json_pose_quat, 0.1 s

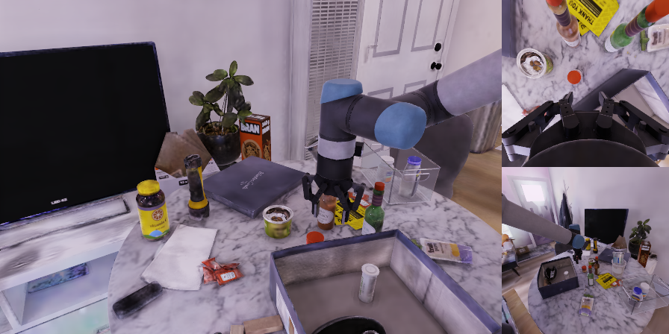R 597 56 150, -1 0 -100, -94 -34 1, 55. Camera 265 604 582, 66 -60 -44, -69 -73 -3
{"arm": {"position": [0.597, 0.056, 0.150], "rotation": [0.002, 0.818, -0.575, -0.002], "gripper": 0.055}}

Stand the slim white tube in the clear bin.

{"arm": {"position": [0.553, 0.067, 0.184], "rotation": [0.000, 0.818, -0.575, 0.000]}}
